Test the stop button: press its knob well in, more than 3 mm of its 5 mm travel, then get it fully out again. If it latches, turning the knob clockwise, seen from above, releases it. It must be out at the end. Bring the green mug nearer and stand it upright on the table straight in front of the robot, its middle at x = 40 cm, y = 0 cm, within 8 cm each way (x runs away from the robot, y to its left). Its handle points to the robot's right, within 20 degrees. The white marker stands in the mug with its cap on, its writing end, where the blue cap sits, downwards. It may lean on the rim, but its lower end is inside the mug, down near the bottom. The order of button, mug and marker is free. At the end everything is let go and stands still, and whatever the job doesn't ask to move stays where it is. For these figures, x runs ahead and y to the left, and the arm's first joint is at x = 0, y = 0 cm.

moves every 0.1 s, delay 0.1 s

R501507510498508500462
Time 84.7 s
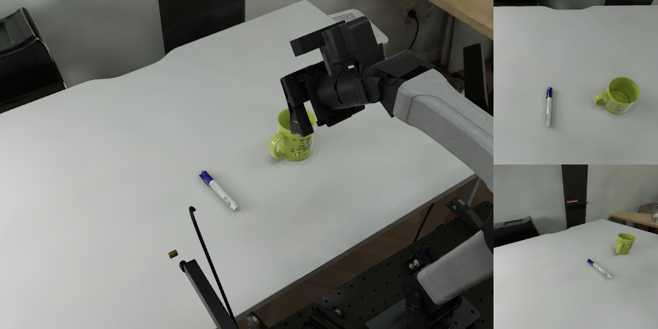C547 R526677439459566562584501554074

R503514521496516500462
R503520530494523500475
R504525535492526500500
R505525536492528500510
R507523536493530500500
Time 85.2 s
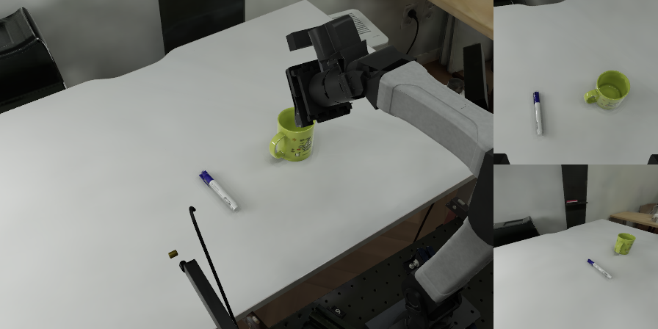C547 R526682447471571565592503538037

R508522536494531500500
R509523535494531500500
R510525533493531500500
R511527531492530499500
R512529528491530498500
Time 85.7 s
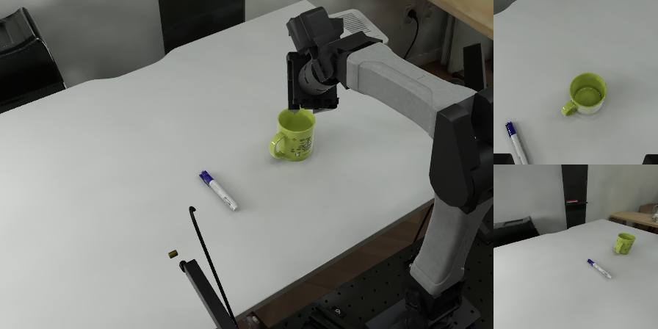C547 R526689462493574566600506504036

R513531526490530498500
R514532525489530498500
R514532523488530498500
R513526512490523497500
R513525508490521497500
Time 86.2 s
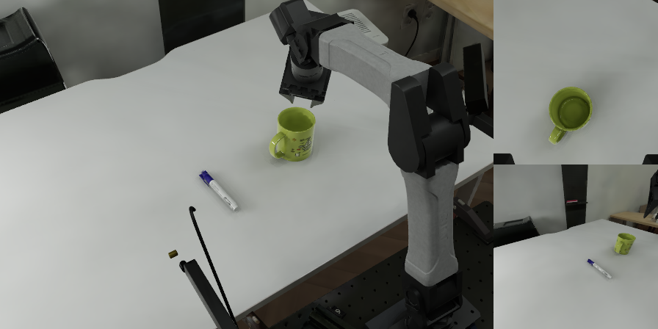C547 R527697476513579560595507470036

R513524505490519497500
R511523509491518497500
R512523504492514496500
R513523500491513496500
R511521498491511496500
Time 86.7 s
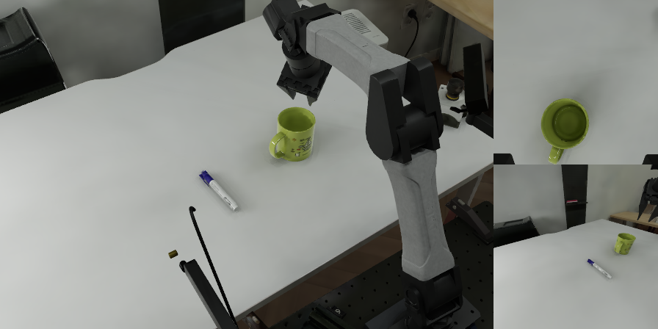C547 R529701482523582552587506452036

R510519501493511497500
R510520501493510496500
R511521499492509496500
R509520501492509496500
R510520500492509496500
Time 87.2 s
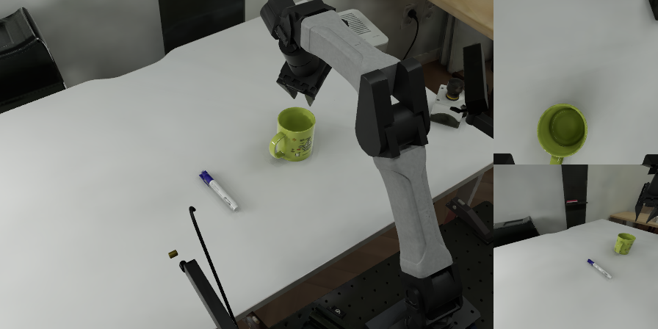C547 R529703485528584547582504443036

R510518497493507496500
R510517493493504496500
R510516492494503496500
R508515493494502496500
R508515494495502496500
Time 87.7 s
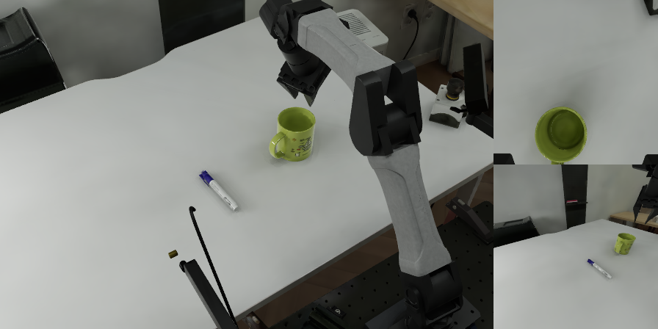C547 R530704486531584544579503439036

R508515494495502496500
R507514495495502497500
R506513496496501498500
R504510497497500498500
R501504498
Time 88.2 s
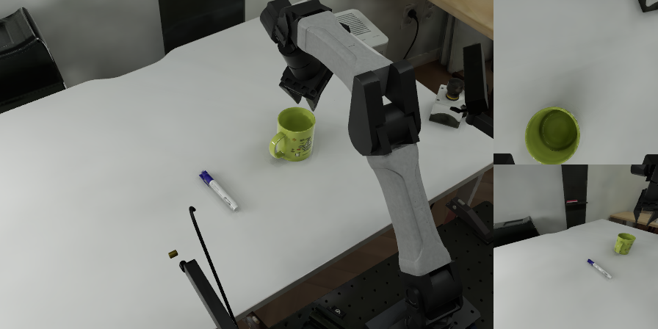C547 R532708484534585539578498437036

hold
R498498500
R498498500
R498498500
R498499500
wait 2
R500498501
R500498502
R499498501
R502512506
R505526510
R505526510
R505527514
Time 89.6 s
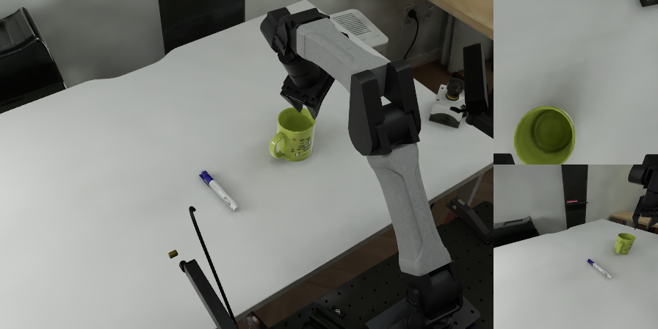C547 R533715484536586537578495437036

R505527518503500502500
R503525515
R503527512
R502526510
R501524509
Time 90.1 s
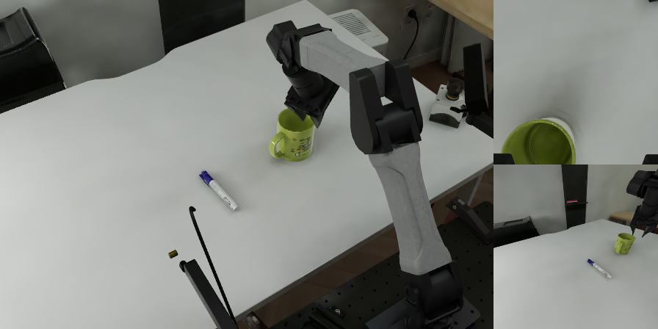C547 R535722488535585540578497437036

R501519507
R501518507
R501516506
R501516505
R502517503
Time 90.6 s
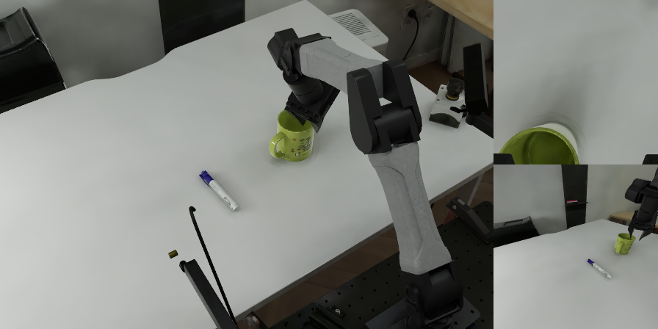C547 R536727490535584541578498437036

R502518503
R502517503
R502516503
R501513502
R501510501
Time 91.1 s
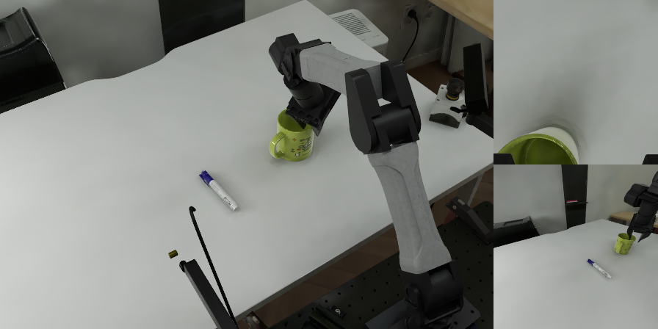C547 R536730490535584541578498437036

R500509500
R500508500
R500508499
R500507500
R500507500
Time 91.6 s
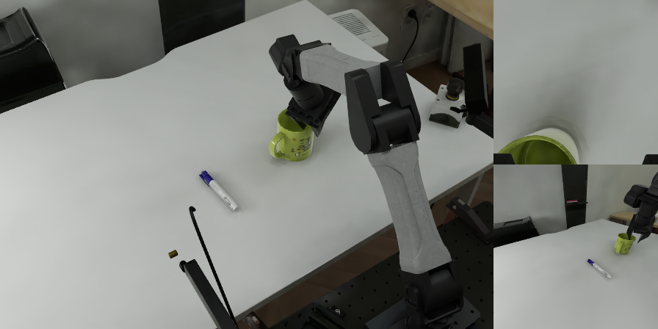C547 R536731491535584541578498437036

R500505499
R500502500
hold
R499498501
hold
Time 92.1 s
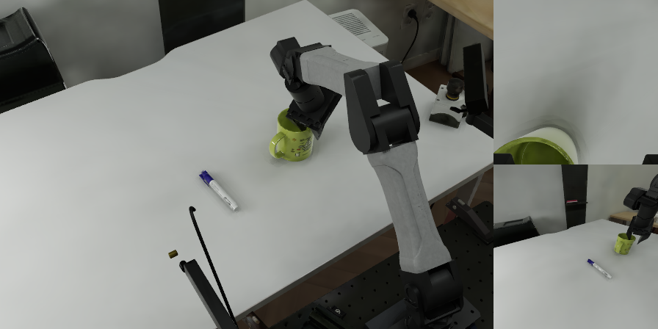C547 R536733490534585539578498437036

hold
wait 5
R500498500500500500465
R500498500500500500465
R500498500500500500478
R500499500500500500495
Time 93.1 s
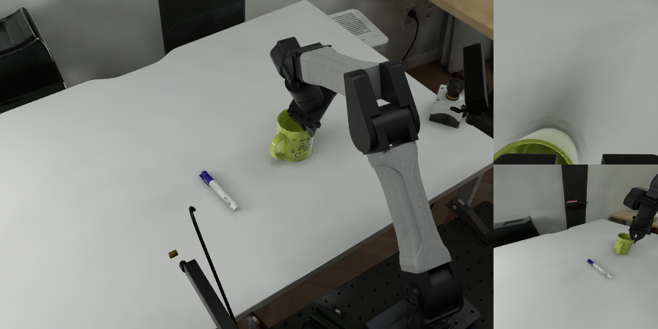C547 R536733490534585539578498437005

R500499500500500500495
R500499500500500500495
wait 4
R501484499500497500495
R501469499500494500495
R502467498500486500495
R502466498502480501495
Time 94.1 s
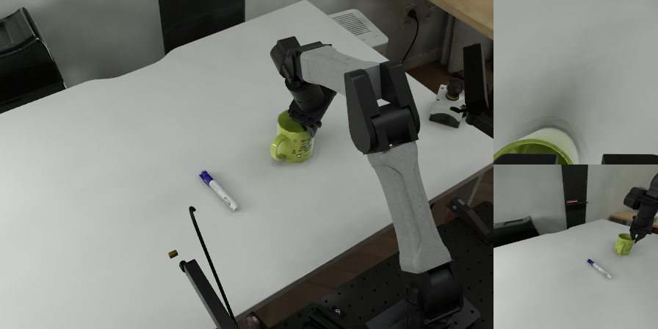C547 R537732489534586538580495440005

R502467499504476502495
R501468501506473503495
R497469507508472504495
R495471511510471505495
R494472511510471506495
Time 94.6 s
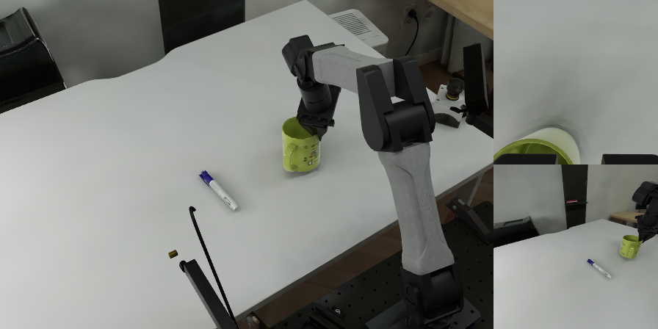C547 R539730484523589540593492466005

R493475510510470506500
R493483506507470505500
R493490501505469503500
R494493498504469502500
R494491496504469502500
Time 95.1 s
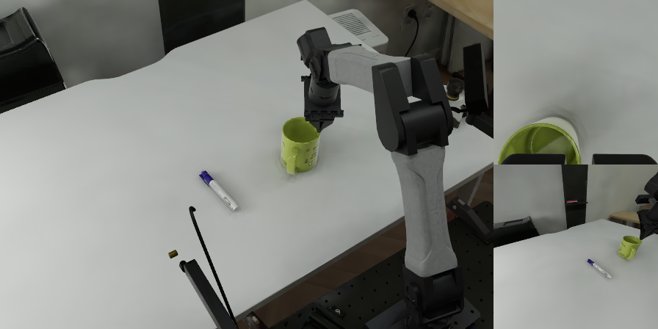C547 R539725485503588548600498499000

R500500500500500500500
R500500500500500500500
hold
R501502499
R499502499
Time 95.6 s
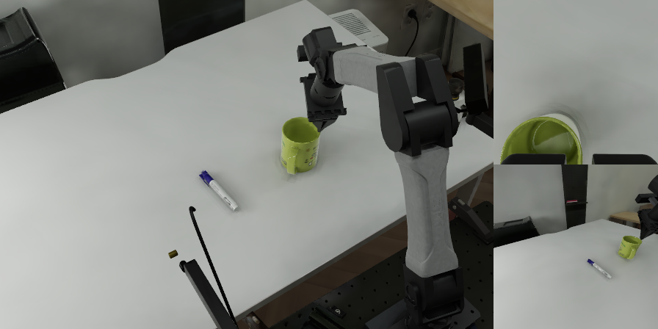C547 R539724485497587549600499509000

R499502497494506500536
R499501495489511501536
R499502494485516501530
R502505488481520501508
R505508483479521500500
R507509479478521500500
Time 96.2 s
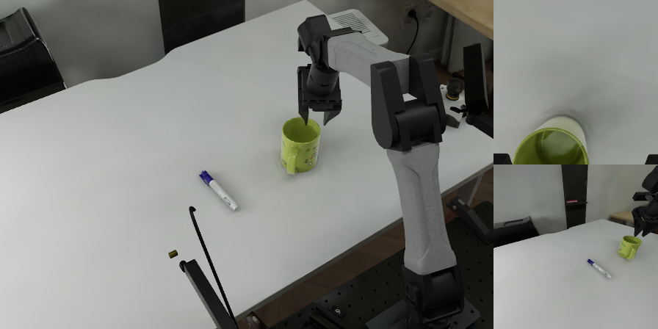C547 R537722488499592540600502497037

R508512479479519499500
R507513480481517499500
R505519484486512499500
R504523487490508499500
R503523491493505500500
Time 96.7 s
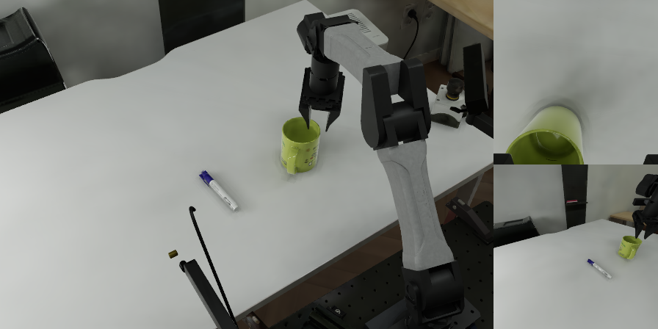C547 R538725485506597522598499479036

R502519495496504500500
R502520496497503500500
R502520498497502500500
R501520500
R501520501
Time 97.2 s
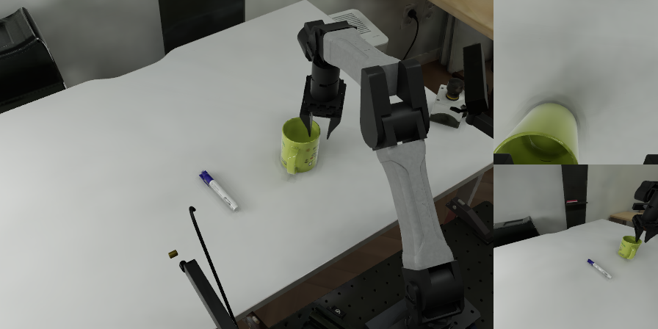C547 R539729484506598519597498477036

R500520502
R500519502
R500517501
R501516499
R501514498
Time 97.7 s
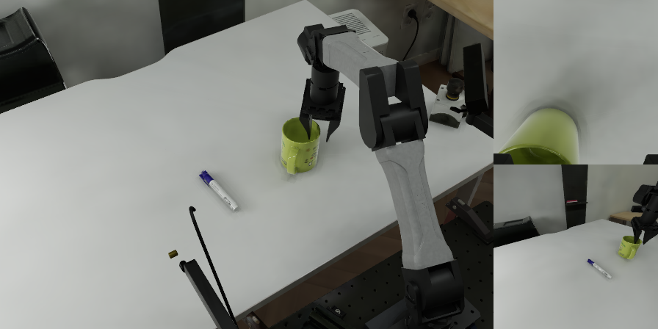C547 R539732485506598519597498477036

R501513498
R501511498
R500511498
R500510498
R500507499
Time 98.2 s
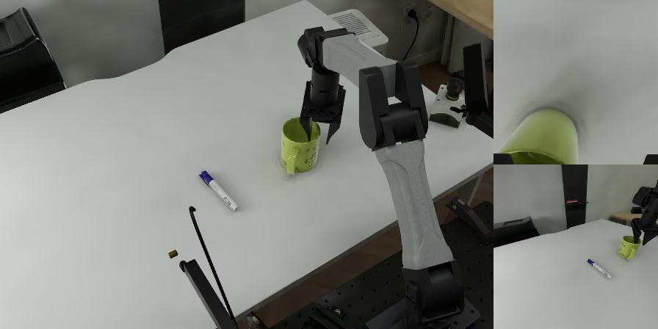C547 R539734484506598518597498477036

R500504500
hold
hold
R500499500500501500464
R500499500500500500464
